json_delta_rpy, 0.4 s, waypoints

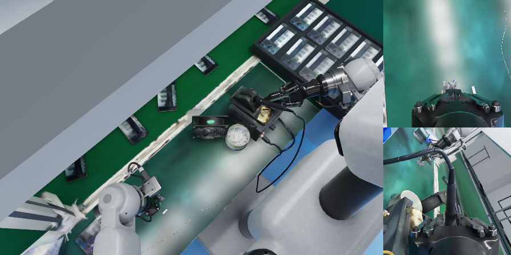R 284 -199 169, 52 81 -28, 56 -7 83, 21. L 318 256 11, -5 -25 -97, -99 16 1, 2. Camera 150 261 1012, 26 -25 -93, -69 -72 0

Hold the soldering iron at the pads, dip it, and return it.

{"right": {"position": {"x": -24.6, "y": -1.3, "z": 23.4}, "rotation": {"roll": -0.5, "pitch": 2.5, "yaw": 0.0}, "grip": 0.00}, "left": {"position": {"x": 13.5, "y": 48.3, "z": 22.7}, "rotation": {"roll": 3.3, "pitch": -0.8, "yaw": 2.9}, "grip": 0.00}}
